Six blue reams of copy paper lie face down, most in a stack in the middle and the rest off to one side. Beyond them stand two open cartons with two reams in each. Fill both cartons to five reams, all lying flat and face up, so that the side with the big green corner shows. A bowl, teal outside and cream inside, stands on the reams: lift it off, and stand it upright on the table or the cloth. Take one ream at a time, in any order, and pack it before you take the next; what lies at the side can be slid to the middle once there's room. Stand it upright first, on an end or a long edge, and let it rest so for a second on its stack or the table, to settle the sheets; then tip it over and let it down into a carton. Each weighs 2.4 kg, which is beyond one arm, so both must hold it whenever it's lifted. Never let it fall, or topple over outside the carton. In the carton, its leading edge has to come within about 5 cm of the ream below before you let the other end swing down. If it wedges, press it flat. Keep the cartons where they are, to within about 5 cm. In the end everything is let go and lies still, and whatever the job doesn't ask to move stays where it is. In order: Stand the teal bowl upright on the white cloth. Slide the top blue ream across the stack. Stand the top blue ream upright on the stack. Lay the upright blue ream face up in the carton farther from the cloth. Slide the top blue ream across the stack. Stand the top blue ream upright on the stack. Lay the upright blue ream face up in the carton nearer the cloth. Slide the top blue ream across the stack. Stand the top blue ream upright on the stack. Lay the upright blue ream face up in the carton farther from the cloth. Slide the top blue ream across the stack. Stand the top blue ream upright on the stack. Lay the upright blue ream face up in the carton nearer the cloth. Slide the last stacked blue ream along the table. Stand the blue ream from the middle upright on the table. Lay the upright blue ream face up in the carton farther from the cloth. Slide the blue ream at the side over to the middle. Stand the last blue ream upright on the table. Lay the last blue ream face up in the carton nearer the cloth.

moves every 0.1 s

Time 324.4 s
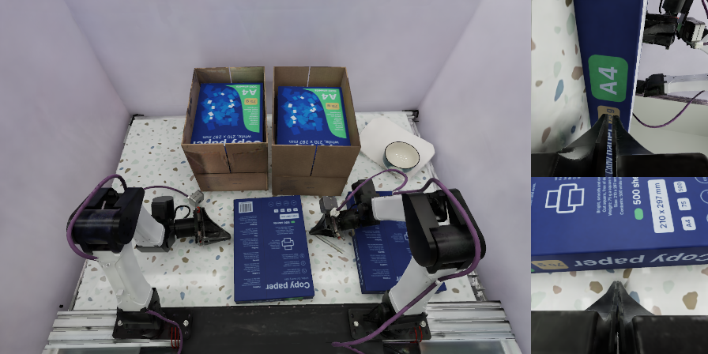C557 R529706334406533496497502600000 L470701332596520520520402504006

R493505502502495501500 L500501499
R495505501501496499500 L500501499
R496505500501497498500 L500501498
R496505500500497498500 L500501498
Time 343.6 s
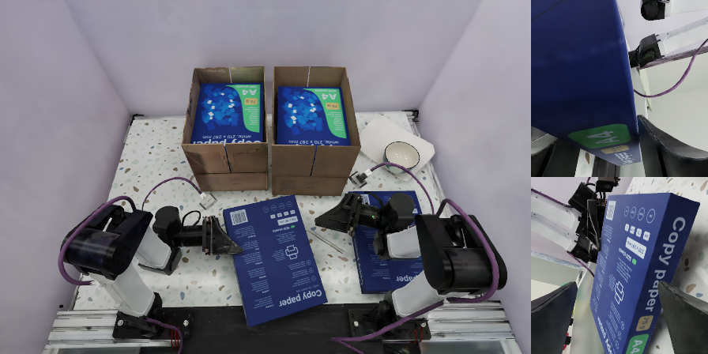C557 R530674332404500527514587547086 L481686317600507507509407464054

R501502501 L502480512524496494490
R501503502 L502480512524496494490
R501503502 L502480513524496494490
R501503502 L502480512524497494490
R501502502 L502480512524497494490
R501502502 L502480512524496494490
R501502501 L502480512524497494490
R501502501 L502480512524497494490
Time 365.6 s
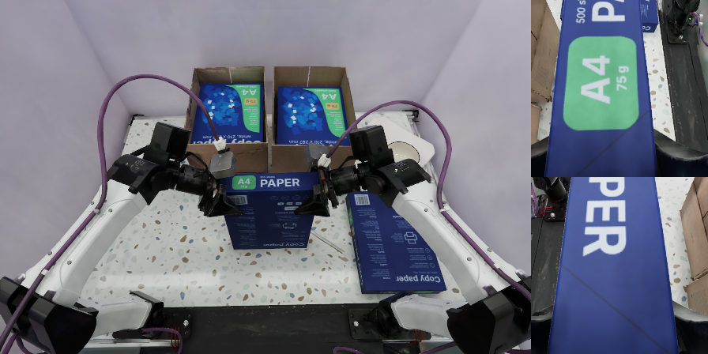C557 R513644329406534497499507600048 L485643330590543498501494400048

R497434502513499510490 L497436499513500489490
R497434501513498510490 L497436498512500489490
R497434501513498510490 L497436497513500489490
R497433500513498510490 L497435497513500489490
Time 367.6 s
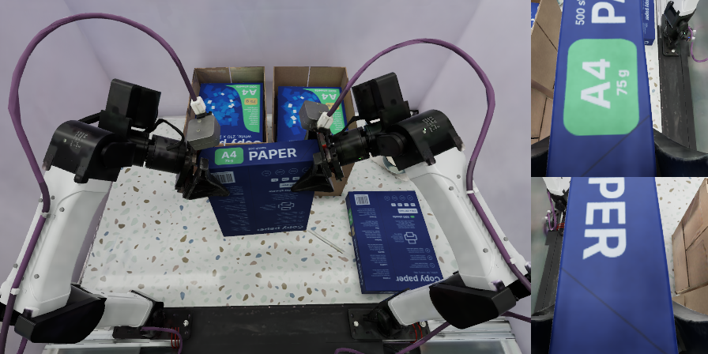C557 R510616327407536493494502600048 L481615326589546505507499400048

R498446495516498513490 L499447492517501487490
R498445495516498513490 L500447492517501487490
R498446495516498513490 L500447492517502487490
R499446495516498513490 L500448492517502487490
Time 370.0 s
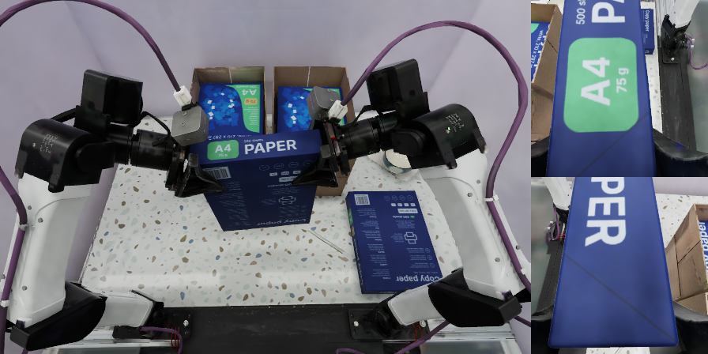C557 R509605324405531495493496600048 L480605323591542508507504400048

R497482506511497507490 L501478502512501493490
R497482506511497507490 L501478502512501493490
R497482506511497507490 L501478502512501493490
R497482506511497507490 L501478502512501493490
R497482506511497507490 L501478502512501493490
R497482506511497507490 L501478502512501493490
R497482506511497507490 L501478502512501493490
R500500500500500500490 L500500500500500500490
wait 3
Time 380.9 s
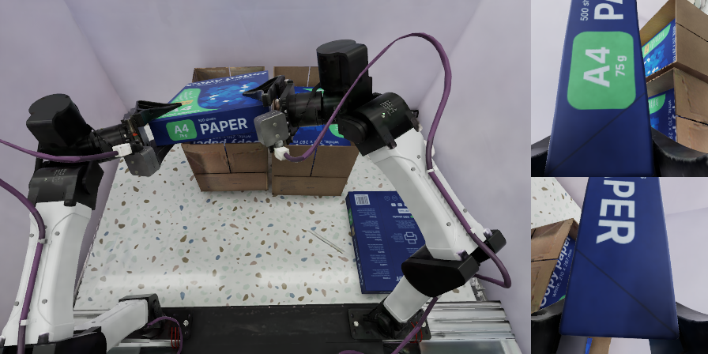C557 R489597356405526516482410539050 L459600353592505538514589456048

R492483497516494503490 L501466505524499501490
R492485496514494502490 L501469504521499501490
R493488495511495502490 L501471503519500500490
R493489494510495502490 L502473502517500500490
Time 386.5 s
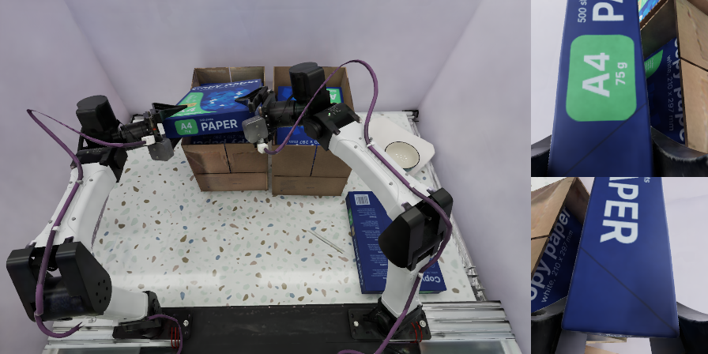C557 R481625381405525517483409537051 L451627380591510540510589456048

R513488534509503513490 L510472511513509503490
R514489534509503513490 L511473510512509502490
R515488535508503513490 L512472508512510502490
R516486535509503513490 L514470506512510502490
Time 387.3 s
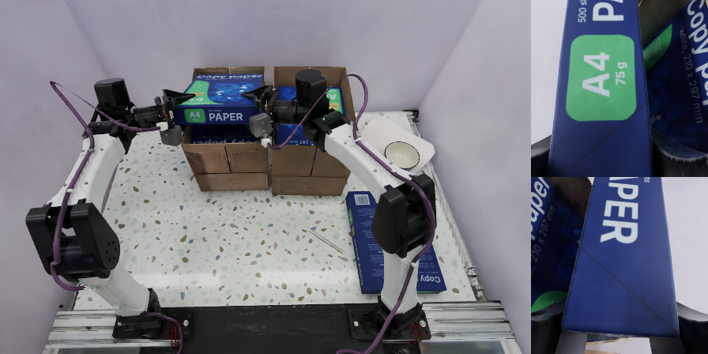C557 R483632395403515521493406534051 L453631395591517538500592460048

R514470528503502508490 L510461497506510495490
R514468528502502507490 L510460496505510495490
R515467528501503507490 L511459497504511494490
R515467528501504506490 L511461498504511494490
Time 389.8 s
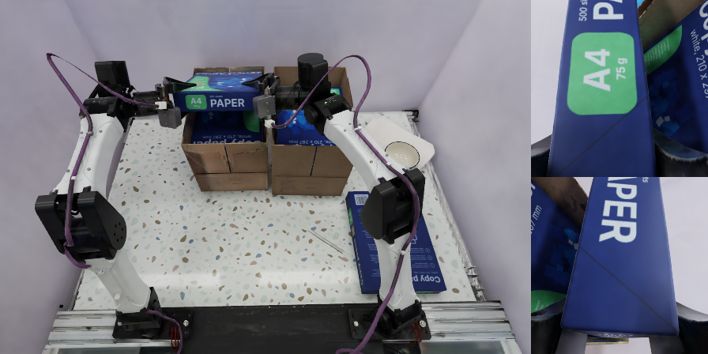C557 R483628400402514516494410542051 L453627399591521535499587451048

R503503507496503501490 L501501505
R503504506497503501490 L502502504
R503504506497503501490 L502502504
R503504506497503501490 L502502504
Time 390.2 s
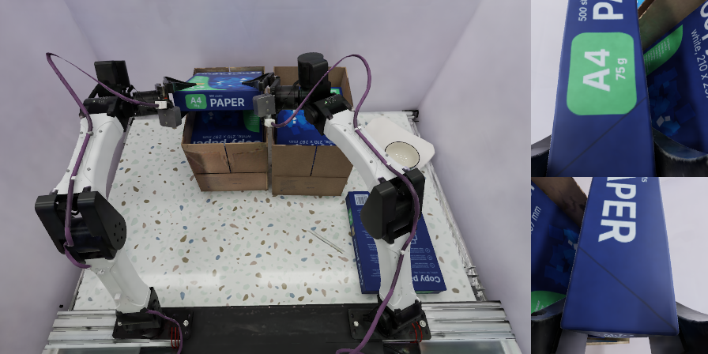C557 R483628400402514517494410543050 L453627399591521535499587451048

R503504506497503501490 L502502504
R503504506497502500490 L501502504
R503504506497502500490 L502502504
R503504506498502500490 L502502504
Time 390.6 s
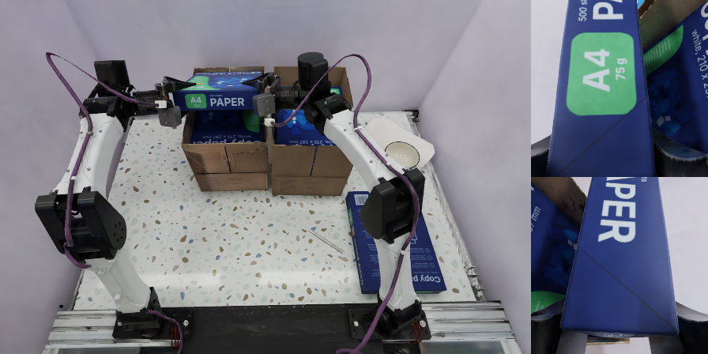C557 R483627400402514517495410544050 L453627399591521535499587451048

R503505506498502500490 L502503504
R503505506498502500490 L502503504
R503505506498502500518 L502503504498501498520
R503505505498502500518 L502503504498501498520
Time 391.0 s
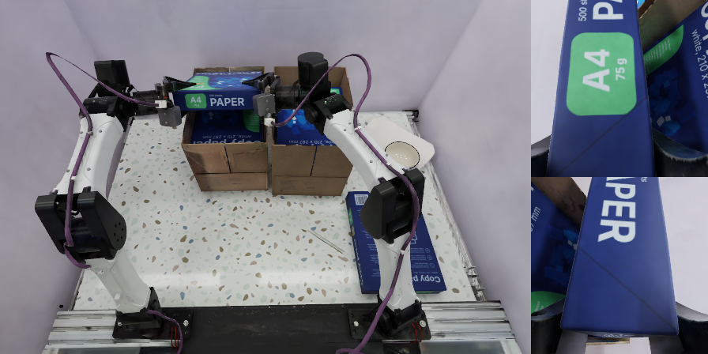C557 R483627400402513517495410543058 L453626400591520536499588452057

R503505506498502500518 L502503504498501498519
R504509505496502499500 L502508501496502498500
R504510504495502499500 L502508501495502497500
R504510504495502499500 L502508501496502497500
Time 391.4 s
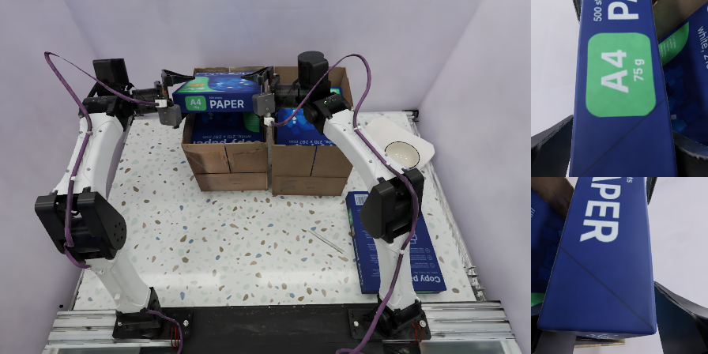C557 R483626400402512517496409542069 L453625400591520537499588453069

R504510504495502499500 L503508500496502497500
R508506504496503498500 L498506501496501499500
R513502503496503497500 L493504501496500501500
R518499502497503495510 L488501500497498503511
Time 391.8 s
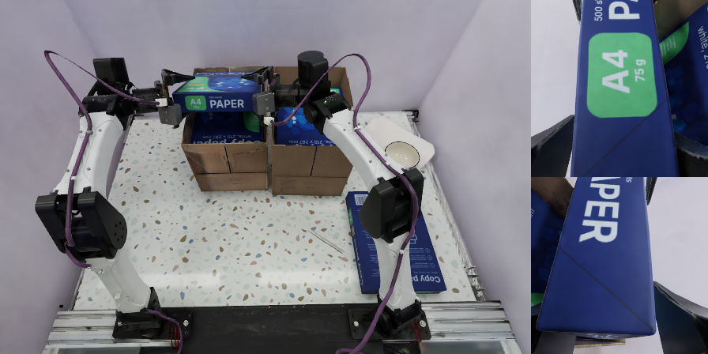C557 R483626401402512517496409542070 L453625401591521537499588453071

R523496500497503493510 L484499498497497504510
R527496497497503492515 L479499496497496505515
R531497494495503490507 L473500493495495505507
R536499493494503490505 L469500490494494505505
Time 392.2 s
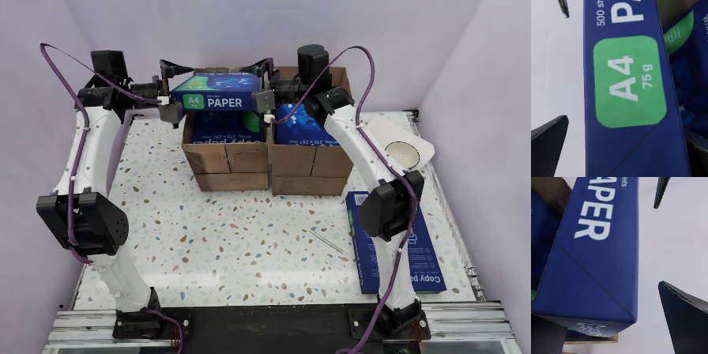C557 R483622399403516516492409540087 L452622401588526540493590457088

R541502493494504489500 L465503487493493505500
R544505492493504489500 L462504485492493504500
R547506492493505489500 L463505483491493503500
R549505491493505489500 L464503481491493503500
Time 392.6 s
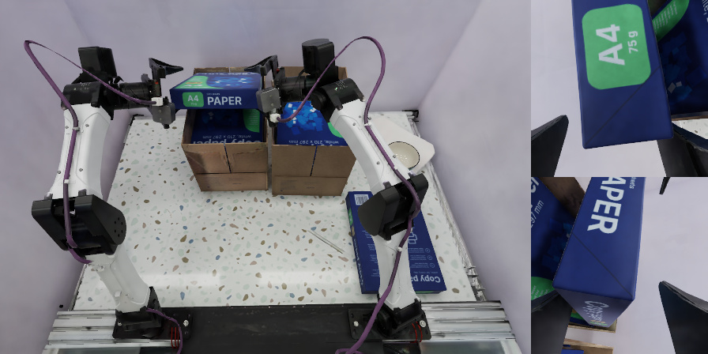C557 R488621397404522516485409540088 L444622401583532545488590458088

R548505492493505490500 L467503480491494502500
R544505493493505491500 L475502480491495500500
R500500500500500500500 L500500500500500500500
R500500500500500500500 L500500500500500500500
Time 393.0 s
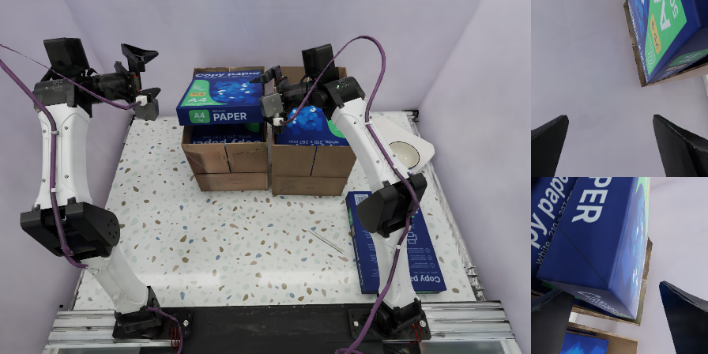C557 R491630396406532514478416549089 L433609403575530559480595477087

R498490501502500503500 L504511500494501498500
R501488502503500503500 L501524494486501495500
R502486502504500503500 L504540490477502492500
R504484503504501504500 L506550489473503490500
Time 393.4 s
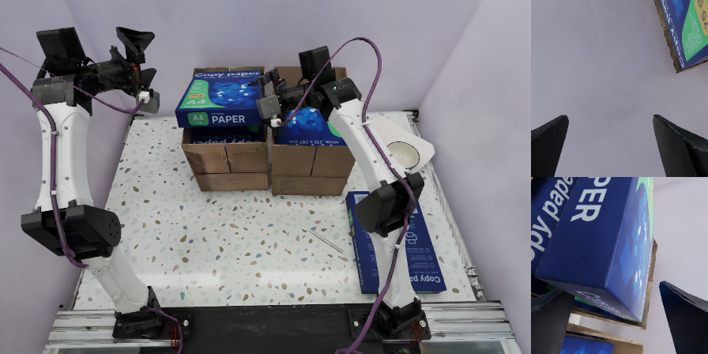C557 R489632396407533513477417551089 L433601405572524565474596493087

R505481503505501504500 L506552488471503490500
R505480503505501504500 L506553487471504489500
R505480503505501504500 L506553487470504489500
R505481502506501504500 L506551487471503490500
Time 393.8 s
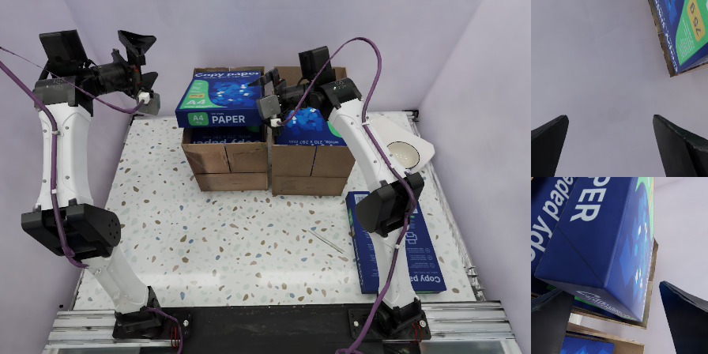C557 R490632396407533513477417551089 L434604405574526563477596488087

R503481502506500504500 L506543488475503492500
R503481501506500504500 L505535489480502494500
R503478501507500503500 L504528491484501496500
R503478501507500503500 L502522492488501498500
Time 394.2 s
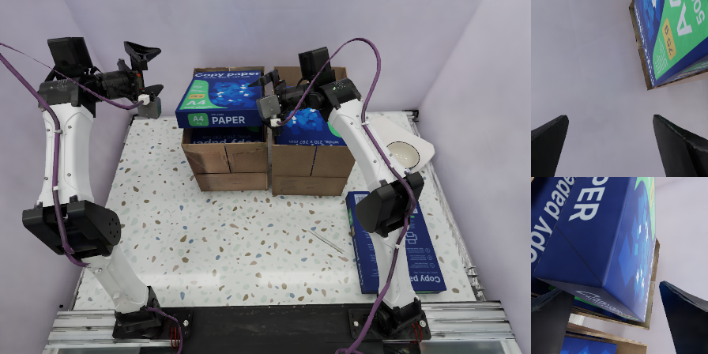C557 R489633396407533513478418552089 L435611404576529558482595476087

R503478501507500503500 L501513493491500499500
R503478501507500503500 L501508494494500499500
R503478501507500503500 L501503496497500500500
R503478501507500503500 L500499497
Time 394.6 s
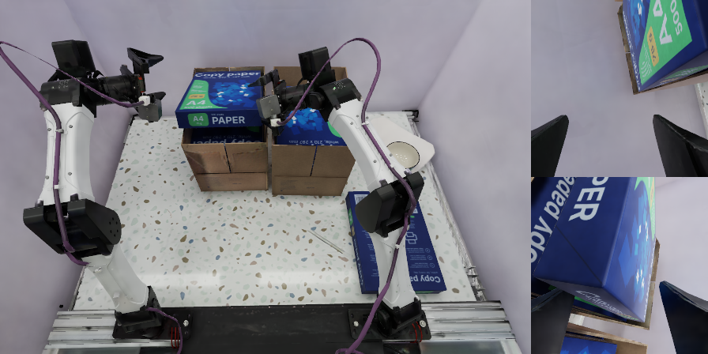C557 R489633396407533513478418552089 L435615402577532555484594469087

R503478501507500503500 L500497498
R503478501507500503500 L500496499
R503478501507500503500 L500495500
R503478501507500503500 L500495500
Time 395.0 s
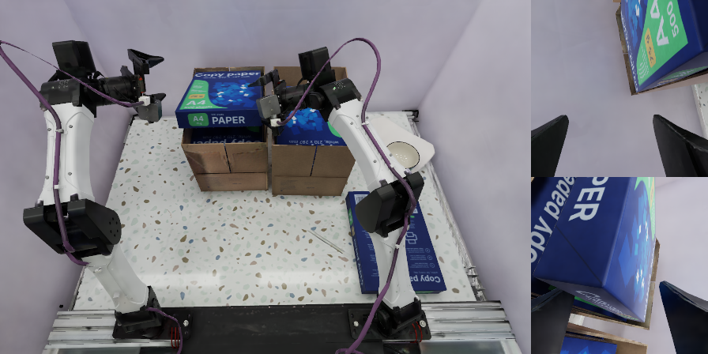C557 R489633396407533513478418552089 L435615402577532555484593468087

R503478501507500503500 L500495500
R503478501507500503500 L500495500
R503478501507500503500 L500495500
R503478501507500503500 L500495500
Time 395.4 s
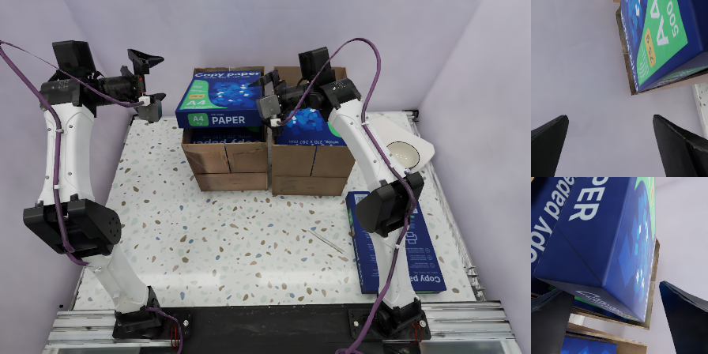C557 R489633396407533513478418552089 L435615402577532555484593468087

R503478501507500503500 L500495500
R503478501507500503500 L500495500
R503478501507500503500 L500495500
R503478501507500503500 L500495500
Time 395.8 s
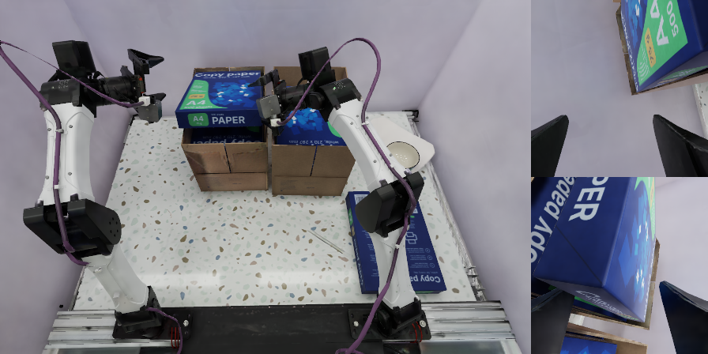C557 R489633396407533513478418552089 L435615402577532555483593468087

R503478501507500503500 L500495500
R503478501507500503500 L500496500
R503478501507500503500 L500497500
R503478501507500503500
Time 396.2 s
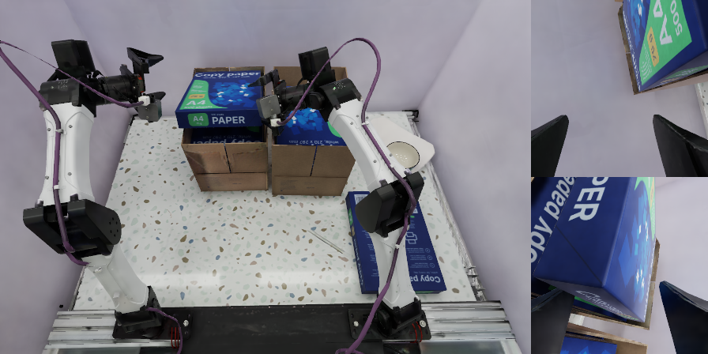C557 R489633396407533513478418552089 L435614402577532555483594469087

R503478501507500503500
R503478501507500503500
R503478501507500503500
R509476500507500503500
R516475499507499503500
R522474498507499503500
R529472497507499502500
R534471496507499502500
R541470495506499502500
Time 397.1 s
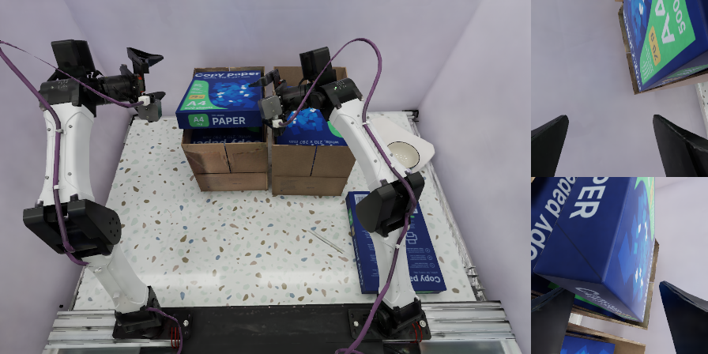C557 R491633396407534512477417551089 L435614402577532555483594469087

R545468494505500503500
R546464492506500503500
R541459488507499504500
R533482477496497500500
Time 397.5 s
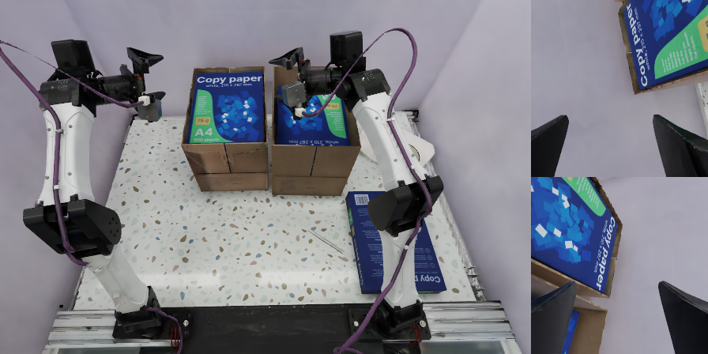C557 R504615401405523522484407533087 L435614402577532555483594469087

R525514475485496498500
R522538479478496496500
R523554482472497495500
R526555483471499495500
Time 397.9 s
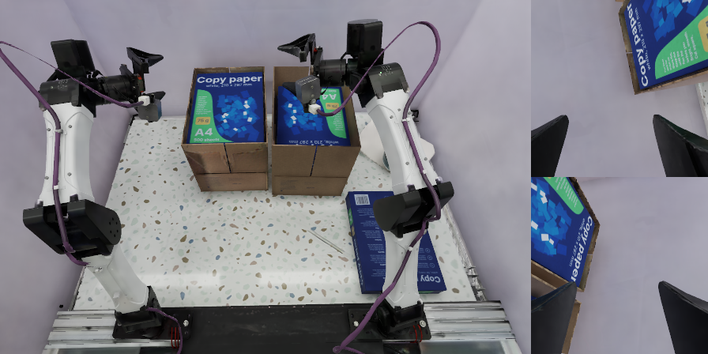C557 R508608399404519521486404523087 L435614402577532555483594470087

R523552482471499495500
R515551480471498496500
R513549479471498496500
R513546479471498496500
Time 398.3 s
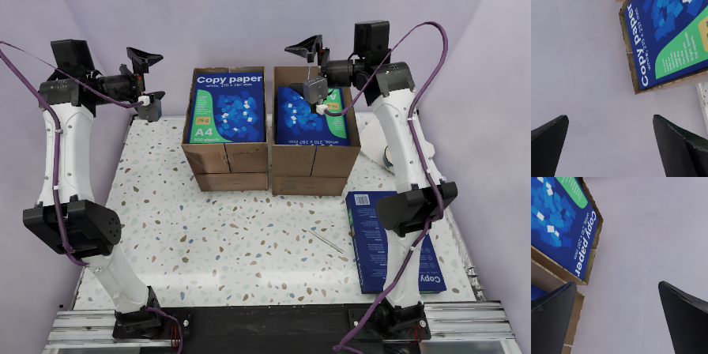C557 R512609399404521521485404524087 L435614402577532555483594470087

R515545479471499497500
R517543480472499497500
R515551483470499497500
R512553483470499497500
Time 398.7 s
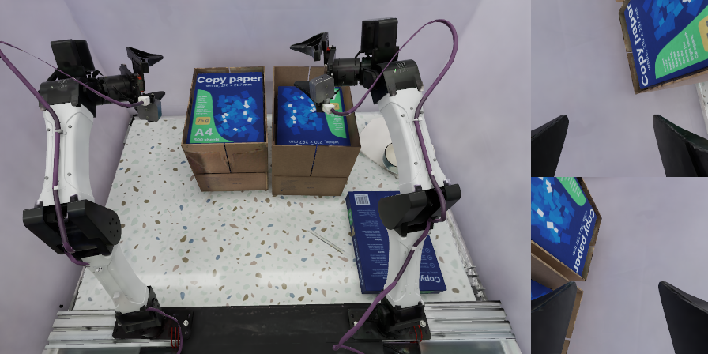C557 R515607398405520522485404523087 L435614402577532556483594470087

R509551483471499497500
R507551483471499497500
R506550483471499497500
R506550483471499497500
R507550483471499497500
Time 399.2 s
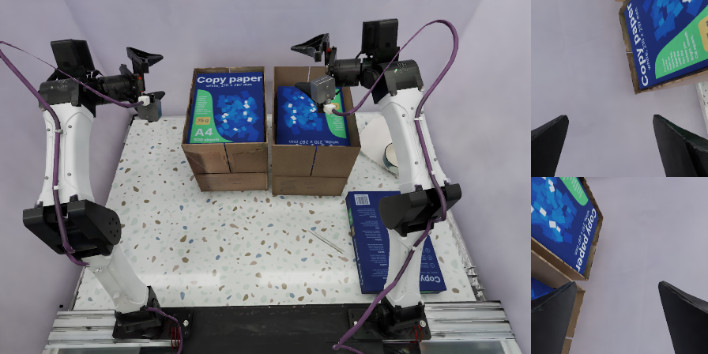C557 R515608398405521521484404524087 L435614402577532556483594470087

R506548483471499497500
R505542483474499497500
R503535484477499498500
R501531486480499498500
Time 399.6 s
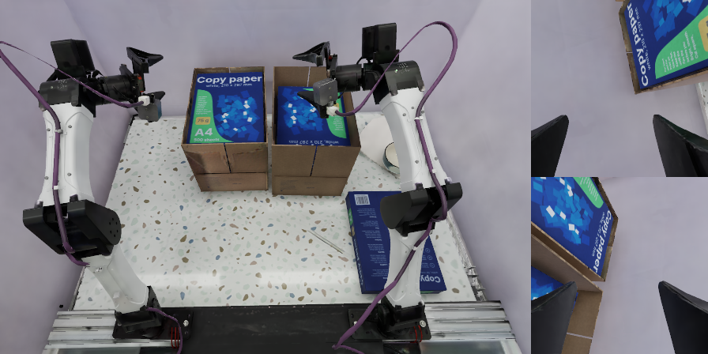C557 R517613397405524519483407533087 L435614402577532556483594470087

R501527488483500498500
R501524490485500498500
R501521492487500498500
R501514492490500499500
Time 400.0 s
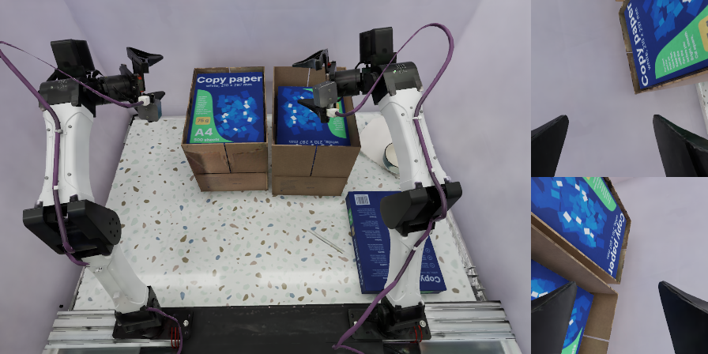C557 R517617395405527516482411541087 L435614402577532556483594470087

R501509494493500499500
R500506497495500499500
R500504498497500500500
hold
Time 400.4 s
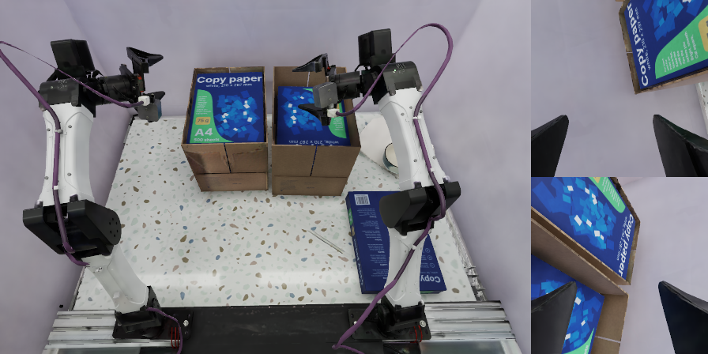C557 R517620393405529514481413546087 L435614402577532556483594470087

hold
hold
R500497501
R500497501
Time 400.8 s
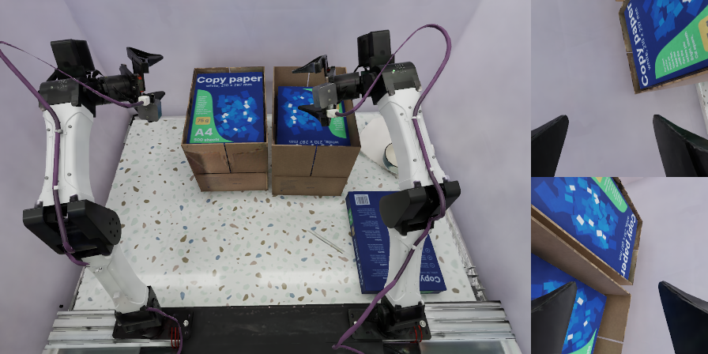C557 R517620394405529514481414547087 L435614402577532556483594470087

R500496500
R500497500
R500496499
R500494498
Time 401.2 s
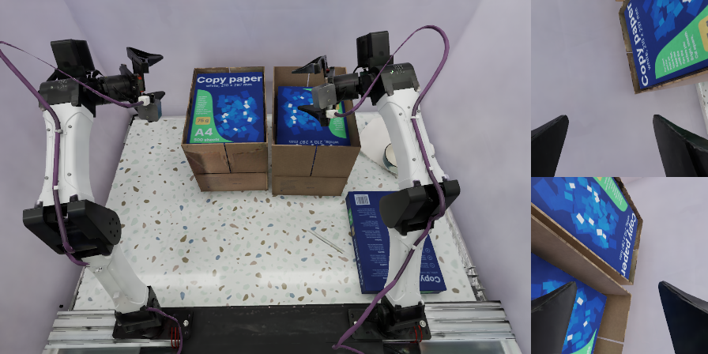C557 R517621394405529514481414547087 L435614402577532556483594470087

R500493497
R500494497
R500494497
R500495497
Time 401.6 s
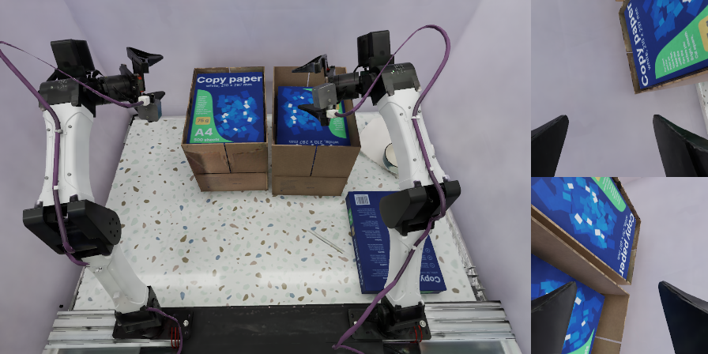C557 R517620394405528515481413546087 L435614402577532556483594470087

R500497498
hold
R500502501
R500502501
R500502501
R502500487493504497495 L504507487493499497494
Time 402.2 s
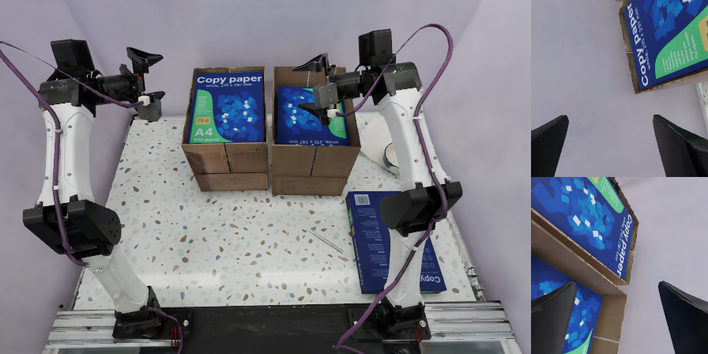C557 R517619393405528515481413546087 L435614402577532556483594470086

R505497473487507495495 L508514474486498494494
R505498473487507495500 L507515475487498495495
R507495464486509494493 L508517469484498494493
R507498461484511492493 L510521468483497493493
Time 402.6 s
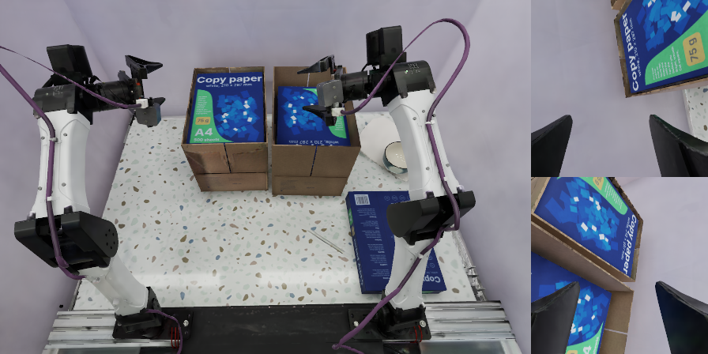C557 R520615385407531517482418554079 L436614395577533555488592462078

R506507465482511492495 L510529471480498493495
R505507463482512491492 L512532468479498492492
R506510460481513491493 L513528468480498492493
R507512461481513491494 L513532466479497492494
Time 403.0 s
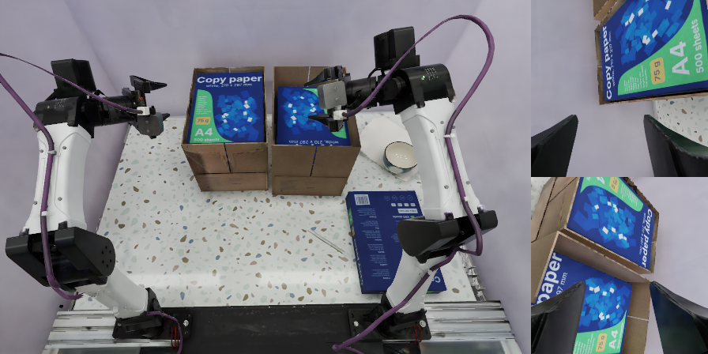C557 R522612373410539521484426566069 L439620385578536551496585447068

R511513463482514491494 L515530463480497492491
R515514467483514491494 L515529461480497492492
R517520472482514491500 L514530463481497493494
R519525478482515491495 L513530463481497493491
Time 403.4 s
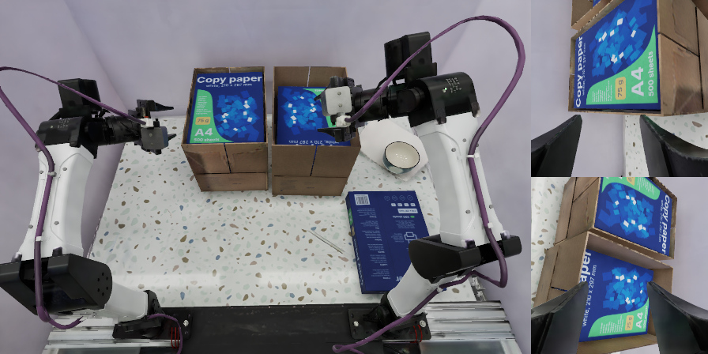C557 R526611362415546526489435575063 L444626373579538548503576435059

R521528481482515491495 L513532463481497493491
R522529483482515491500 L513533463481497493494
R524528485483515491500 L514533462482497493491
R526528486483515491500 L514532462482498493492
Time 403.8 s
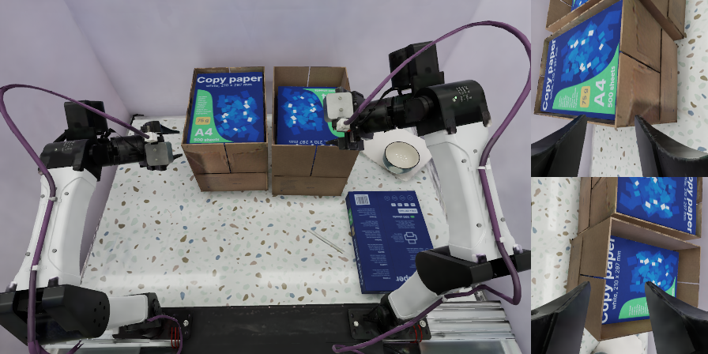C557 R531616356421554529494447584059 L448632361580539545510565425047

R527529487484515491500 L514532463483498493493
R530529489484516491493 L514533464483498493491
R531530489484516491493 L515535463482498493491
R530529490484516492494 L514535464482498493494
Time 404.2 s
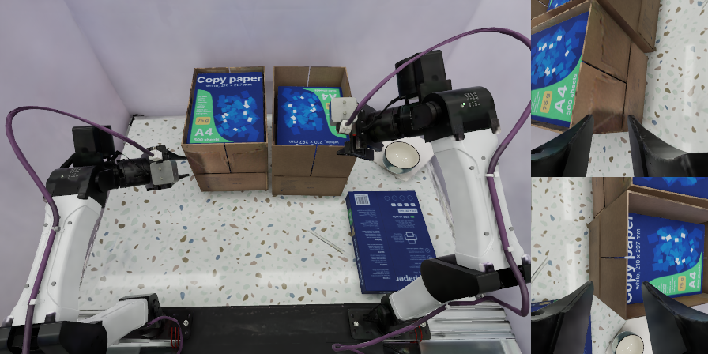C557 R538621352428562531503458591052 L452638349582540541515554417036

R531529490484516492500 L514536465482498493490
R531530490484516492500 L513538466482498493490
R531529490485515492500 L513539468482498494493
R531530490484515492494 L513542471482498494489
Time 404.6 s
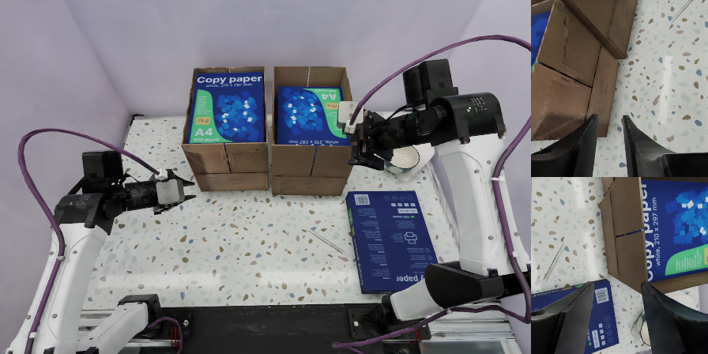C557 R545626349435568533514469594051 L456646337584539537520542411025

R532529490484516492494 L513545474481498494490
R530529491485515492495 L512546477481498494492
R532530490484516492500 L510550488479497495492
R533531490484516492500 L509552497479496496493
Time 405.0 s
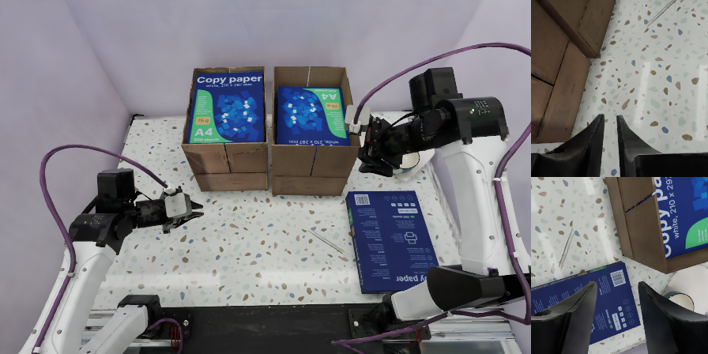C557 R553632347442575533526479594045 L460657330586540533523527406011

R531528491486515492500 L507550503481496496495
R534531489484516492494 L506552506481496497500
R537533488483518492494 L505551507482495497500
R541535487482520491493 L505546508485496498492
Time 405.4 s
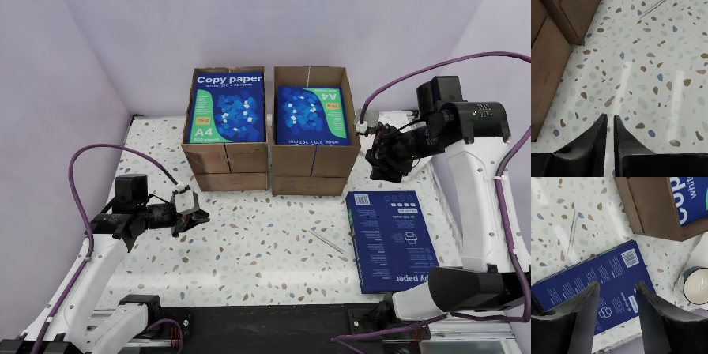C557 R561639345451581532540489591040 L461670332586542530528509405006

R543537486481521491500 L505543506487496498492
R543537486480521491495 L504529503492498499500
R543537486480521492500 L503519501495499499500
R544537486479521492494 L502513499496500499500
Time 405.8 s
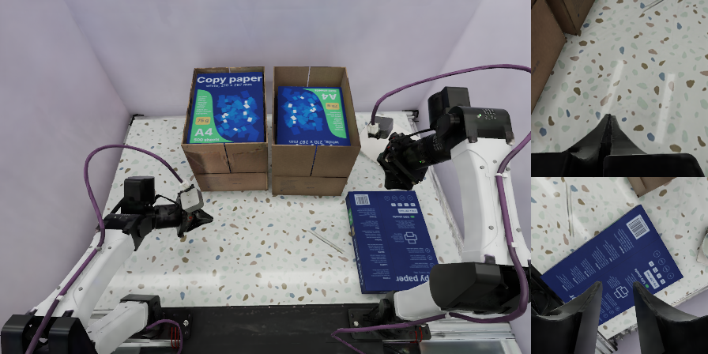C557 R572647343461587529558499581034 L462676334586542530531504405000

R544540485478521493500 L502513497496500500500
R544542486476521493494 L501514496495501500500
R544544485475521494500 L501515495495501500500
R533534488480515494500 L501514495496501500500
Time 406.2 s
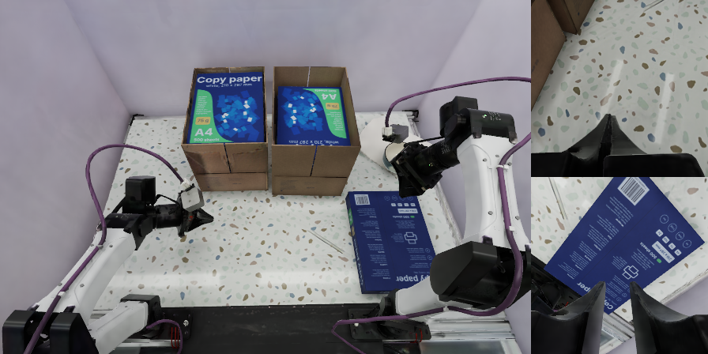C557 R584656341470593521574509566028 L462678334586543529531501405000

R533533487481515494500 L501510495
R534533486483516494500 L501503497
R530529488485513495500
R535533489484514494494 L501498500
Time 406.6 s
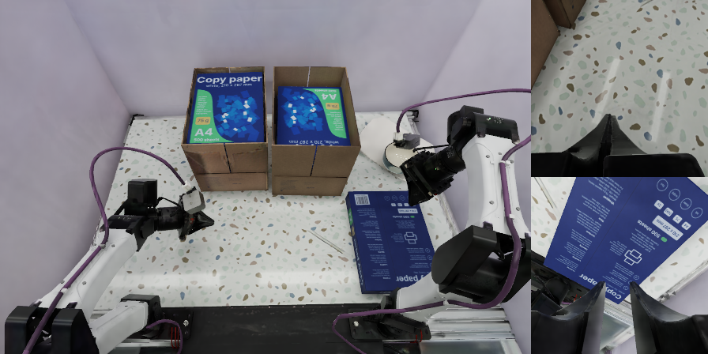C557 R591662338475596514584514553027 L462679333586544528531500405000

R536535490484514494494
R532532490486513494495
R535535488485514494500
R537535488485515493500
